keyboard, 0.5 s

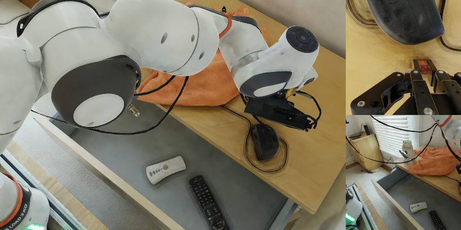R 258 899 438, 0 100 0, -94 0 35, 15. Camera 912, 0 90 43, 100 0 0

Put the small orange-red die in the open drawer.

> a3 r48 s5 x15
